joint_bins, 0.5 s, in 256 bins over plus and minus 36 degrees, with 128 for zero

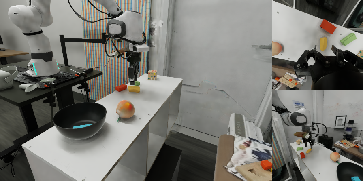R joints 22 33 -8 -114 6 147 -9, 587 151 63, 0 -1 -100, -33 95 0, 68. Camera 1001 -511 339, -48 79 -39, 86 52 1

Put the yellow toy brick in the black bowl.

125 142 131 132 131 138 127 195
